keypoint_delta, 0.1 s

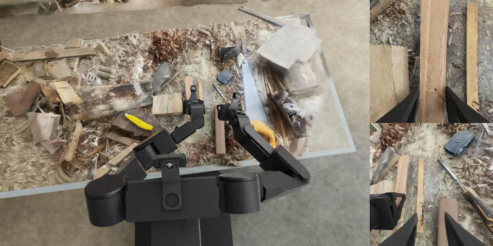R 160 1179 438, -34 68 65, 91 40 6, 38. L 11 1255 483, -15 85 50, 99 13 7, 36. Camera 1292, -1 96 29, 100 1 0

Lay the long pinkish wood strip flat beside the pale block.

R500500500496499500504502500 L501503499461494499532502505
